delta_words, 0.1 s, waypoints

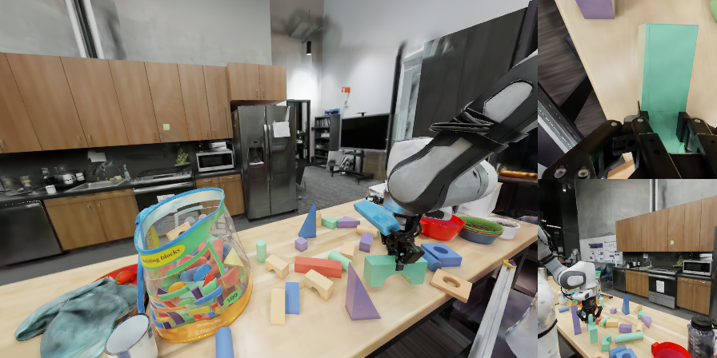R 331 385 421, -1 100 -1, -1 1 100, 28. Camera 475, -2 27 96, 100 7 0

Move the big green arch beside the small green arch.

R right 1 down 17 away 3 tipaway 1 ccw 1 close 28
